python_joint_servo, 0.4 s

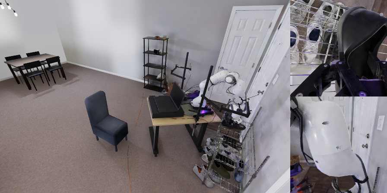R joints -54 42 0 -129 48 151 -78, 278 -325 -77, 18 34 -92, 33 86 39, 43. Camera -1028 -1585 1211, 9 85 -52, 99 -11 0
arm.servo_j([-0.947, 0.733, 0.004, -2.244, 0.842, 2.631, -1.366])
arm.gripper.move(0.043)

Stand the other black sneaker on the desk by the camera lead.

arm.servo_j([-0.960, 0.871, 0.045, -2.153, 0.885, 2.700, -1.402])
arm.gripper.move(0.044)
